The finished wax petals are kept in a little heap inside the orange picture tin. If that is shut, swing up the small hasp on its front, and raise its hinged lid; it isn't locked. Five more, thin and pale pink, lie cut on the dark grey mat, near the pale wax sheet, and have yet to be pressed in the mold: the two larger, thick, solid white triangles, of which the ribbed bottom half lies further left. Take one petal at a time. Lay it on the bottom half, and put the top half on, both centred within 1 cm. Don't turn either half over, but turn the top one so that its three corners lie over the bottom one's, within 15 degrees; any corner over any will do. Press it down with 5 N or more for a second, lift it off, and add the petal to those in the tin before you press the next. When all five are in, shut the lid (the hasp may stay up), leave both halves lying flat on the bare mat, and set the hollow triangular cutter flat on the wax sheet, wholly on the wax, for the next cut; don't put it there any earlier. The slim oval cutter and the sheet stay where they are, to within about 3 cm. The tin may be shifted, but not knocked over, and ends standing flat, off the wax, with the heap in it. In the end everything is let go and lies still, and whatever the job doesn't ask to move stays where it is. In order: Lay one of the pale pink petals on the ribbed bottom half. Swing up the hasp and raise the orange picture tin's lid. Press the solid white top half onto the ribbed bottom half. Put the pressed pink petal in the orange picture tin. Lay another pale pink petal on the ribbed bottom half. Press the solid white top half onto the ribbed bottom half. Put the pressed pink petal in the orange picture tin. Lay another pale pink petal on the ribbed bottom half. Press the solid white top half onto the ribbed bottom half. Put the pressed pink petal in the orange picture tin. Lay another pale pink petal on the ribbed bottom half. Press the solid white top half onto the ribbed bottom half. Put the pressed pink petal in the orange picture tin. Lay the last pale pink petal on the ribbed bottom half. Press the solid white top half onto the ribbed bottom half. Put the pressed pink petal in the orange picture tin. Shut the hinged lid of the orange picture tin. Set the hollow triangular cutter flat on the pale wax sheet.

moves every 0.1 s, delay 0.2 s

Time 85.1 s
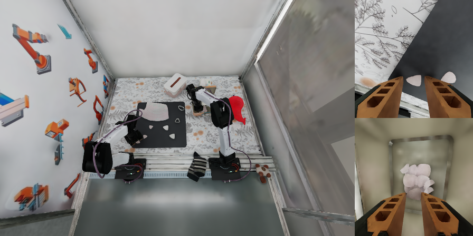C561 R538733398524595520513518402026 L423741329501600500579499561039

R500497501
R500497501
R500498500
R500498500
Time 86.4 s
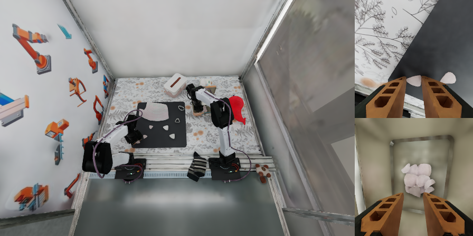C561 R538732398523595521513518403034 L423741329500600500579500561026

L501501499499500499495
L501501499499500499507
hold
hold
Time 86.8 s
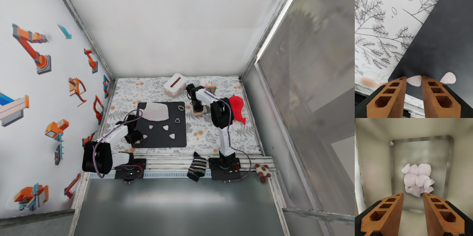C561 R538732398523595521513518403034 L423741329500600500579500561026

L501490499
R500499502 L501480499
R497489499 L506464502499502499500
R494480497 L512450506500505499500
R492462490 L534455519500514499500
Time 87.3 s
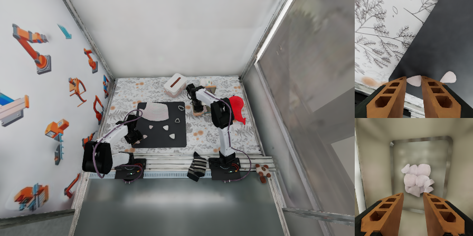C561 R538732398523595521513518403034 L423739329500600499579500561026

R489446484 L553469524498521500500
R492442475 L565484529495525501500
R498447467 L568489534496525501500
R505464468497502498500 L567487539499525500500
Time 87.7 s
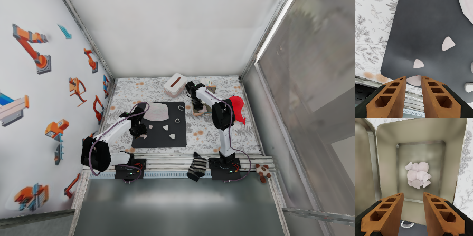C561 R535719396521595524514522403034 L438730337500600500591500541026

R506478474496502497500 L568485541501526499500
R505492482496502497500 L559490535500524499500
R503500488496501497500 L549495528499522500500
R502501491497501497500 L530500516497516501500
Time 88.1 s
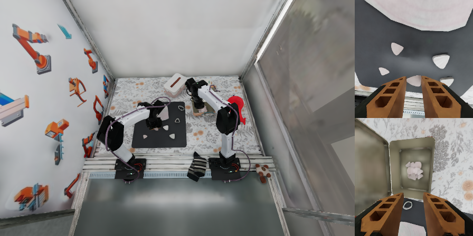C561 R536709389521595525513522403034 L463728352501600501599499514026

R502501492497501497500 L519501508497512501500
R502501492497501498500 L508498502497508501500
R502501493497501498500 L503495500498506500500
R501501495498500498500 L502493499498505500500
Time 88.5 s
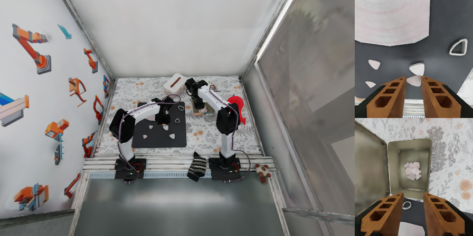C561 R536709388521595523513521403034 L469731356500600501600500506026

R501501497 L501493499498504500500
L501493499498504500500
L501493499498504500500
L501494498498503500500
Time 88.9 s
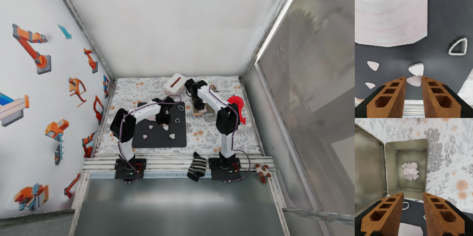C561 R536709387523595522513520403034 L469730356500600501600500504026

L500497497
L499500497
L500500498
hold
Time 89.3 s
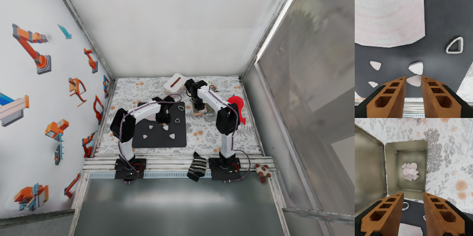C561 R536709387523595522513520403034 L469729356500600500600500502026

hold
hold
hold
hold
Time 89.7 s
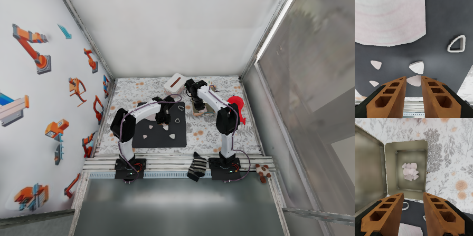C561 R536709387523595522513520403034 L469729355499600499600501501026

L504509499
L506518498500501500500
L506523498
L505525499
L502522500
L502519501
L502515501502499498500
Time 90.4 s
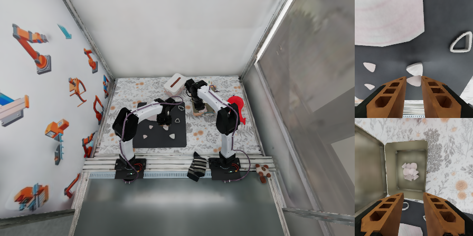C561 R536709387523595522513520403034 L470734354498600497600502500026

L501514500
L501512500
L501510500
L500509500
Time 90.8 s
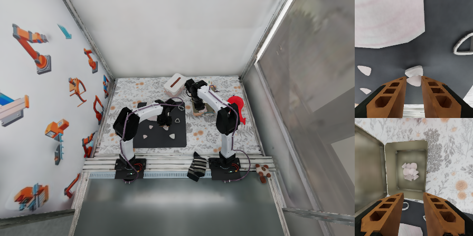C561 R536709387523595522513520403034 L470736355499600498600501500026

L500509500
L499509499
L499508499
L499507499
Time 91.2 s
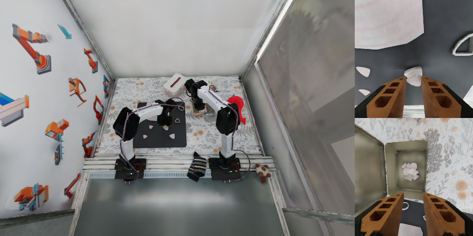C561 R536709387523595522513520403034 L471736355500600499600500500026

L500504500
L501502501
hold
hold
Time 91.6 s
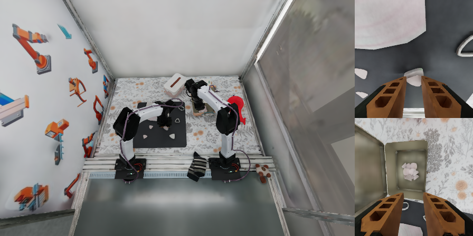C561 R536709387523595522513520403034 L471738355500600499600500500026

hold
hold
L499499499500499501523
L499499499500499501523
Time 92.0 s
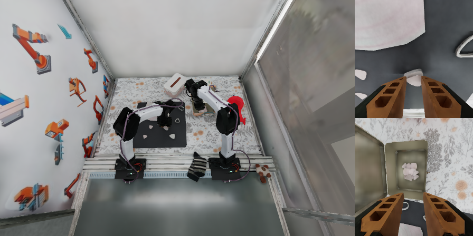C561 R536709387523595522513520403034 L471738355500600499600500500026

L500489499500500501514
L500480498
L512475482500499501500
L524470467500497500500
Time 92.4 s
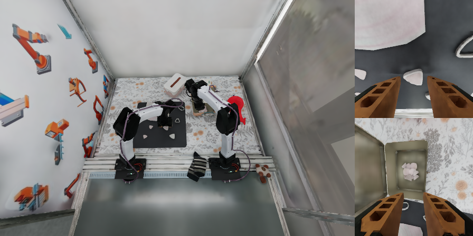C561 R536709387523595522513520403034 L471738354500600499600500500048

L531477458501496500500
L530483459502494499500
L519493472502493499500
L508502483501493499500
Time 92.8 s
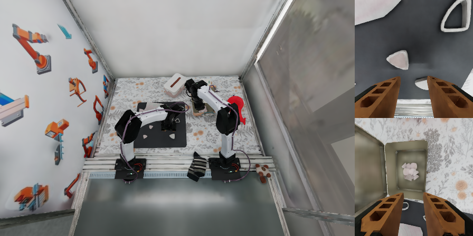C561 R536709387523595522513520403034 L482736341499600498600501499048

L502504493501494499500
L502503501502496498500
L503499504503497497500
L502498504503498498500
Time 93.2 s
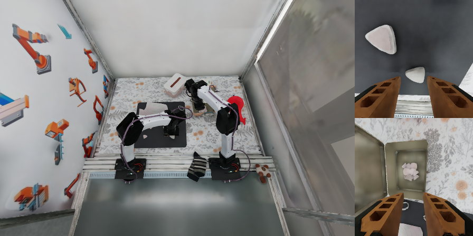C561 R536709387523595522513520403034 L482738337498600497600502504048

L501497503
L501496503
L501495502
L501495502
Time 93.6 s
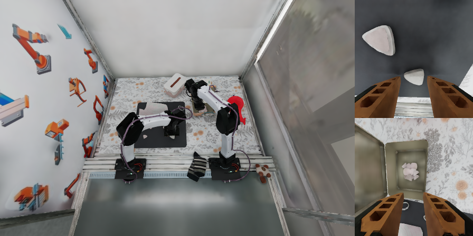C561 R536709387523595522513520403034 L483739337499600498600501505048

L500495502
L500496502
L500496502
L500496502
L500496502
L500497502
L500498501
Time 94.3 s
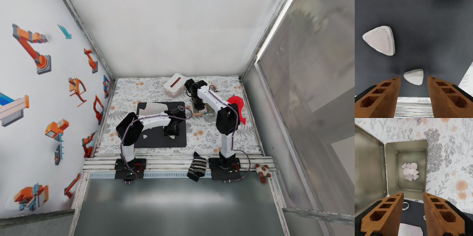C561 R536709387523595522513520403034 L483738337499600499600501505048

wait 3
L499502501500501500500
L499504502500502500500
L499506502
L499507501
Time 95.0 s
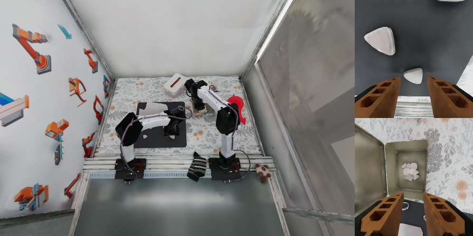C561 R536709387523595522513520403034 L483738338500600499600500505048

L499508501
L499508501
L499507501
L499506500
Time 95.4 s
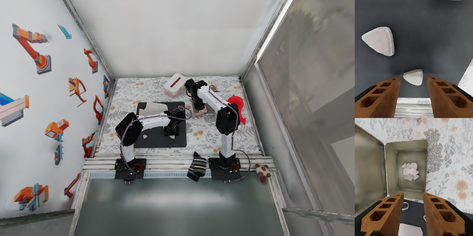C561 R536709387523595522513520403034 L483739338501600499600499505048

L499506500
L499505500
L499505500
L499505500499503501500
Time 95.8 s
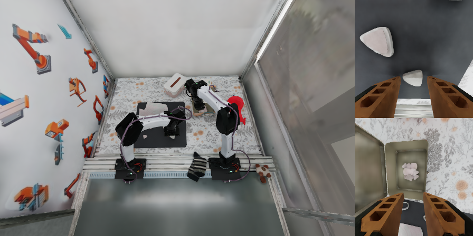C561 R536709387523595522513520403034 L483739338501600500600499505048

L498505500
L498505500
L498505499
L499504500
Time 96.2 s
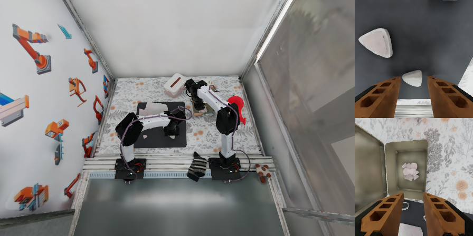C561 R536709387523595522513520403034 L483739338501600500600499503048

L499503500
hold
hold
hold
